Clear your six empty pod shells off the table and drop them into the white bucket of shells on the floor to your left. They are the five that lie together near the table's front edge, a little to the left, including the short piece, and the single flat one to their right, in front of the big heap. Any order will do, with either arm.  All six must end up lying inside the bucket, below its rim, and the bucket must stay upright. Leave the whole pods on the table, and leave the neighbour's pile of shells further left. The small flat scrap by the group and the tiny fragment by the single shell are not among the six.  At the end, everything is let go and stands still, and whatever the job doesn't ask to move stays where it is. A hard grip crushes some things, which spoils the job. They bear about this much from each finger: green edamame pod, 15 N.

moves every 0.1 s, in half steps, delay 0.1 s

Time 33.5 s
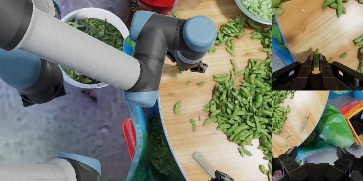C579 R535690225501600500461500408085 L533753319499600500587500452010

L371502590500542500490
L373510592501542498490
L373522592501542498490
L371532590500542500490
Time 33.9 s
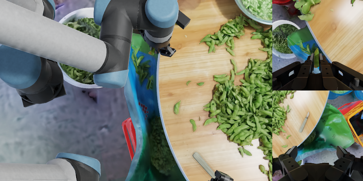C579 R535690225501600500461500408085 L512754334500600500572500431010

L373544586499542502490
L373552584500542500490
L379564580500540500490
L379572578500542500490
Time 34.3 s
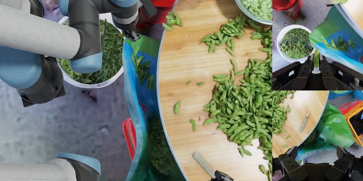C579 R535690225501600500461500408085 L489761349500600500552500414010

L385584573499542502490
L386592569500542500490
L392602563499540502490
L396608560499540502490
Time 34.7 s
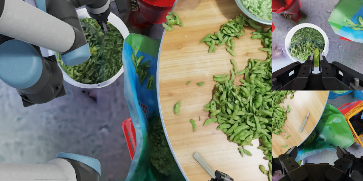C579 R535690225501600500461500408085 L469776363501600500527500404010

L401616555499542502490
L405622550500542500490
L414618542499540502490
L424614537499536502490
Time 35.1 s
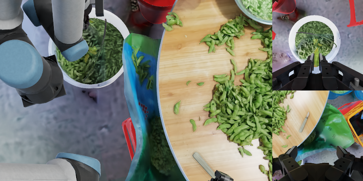C579 R535690225501600500461500408085 L452797373501600500501500400010

L446582525499526502490
L462558515500518500490
L484524505500508500514
L491514501498502499514
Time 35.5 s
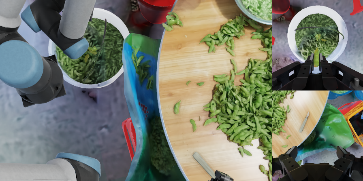C579 R535690225501600500461500408085 L444811378500600501485501401010

L496502499497500501514
L496502499499500502505
hold
hold
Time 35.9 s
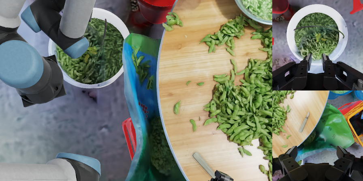C579 R535690225501600500461500408085 L443812378500600500484500401024

hold
hold
hold
L513482492500504500500
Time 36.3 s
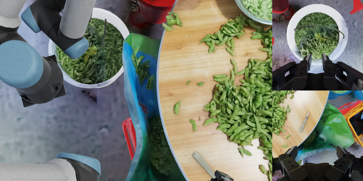C579 R535690225501600500461500408085 L443812378500600500485500401024

L528464484500510500500
L561428467500522500500
L581408454500528500500
L600392441501534498500
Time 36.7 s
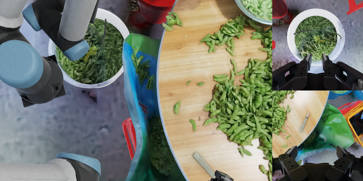C579 R535690225501600500461500408085 L450804374499600500476500403024

L602396435501534498500
L604400428501536498500
L605404424500534500500
L605410418500534500500
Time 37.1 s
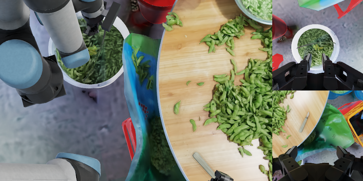C579 R535690225501600500461500408085 L468785362500600500456500410024

L606414414500534500500
L606422407501536498500
L606428403501534498500
L606436395501534498500
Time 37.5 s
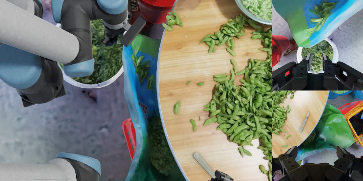C579 R535690225501600500461500408085 L487770346499600500437500422024

L607442391500534500500
L605450386500536500500
L603456383498534499500
L598466380498534499500
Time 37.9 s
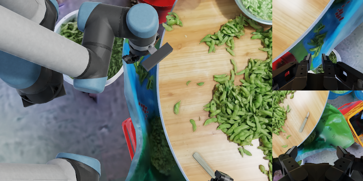C579 R535690225501600500461500408085 L506760326500600500422500438024

L599472378500534500500
L596480373500536500500
L595484370500536500500
L592492367500536500500
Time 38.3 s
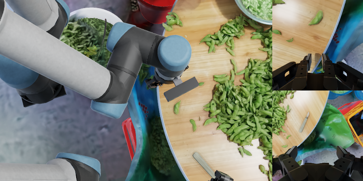C579 R535690225501600500461500408085 L523755304500600500410500456024

L590498367500534500500
L581506374500532500500
L575508381500530500500
L552508414502524501500
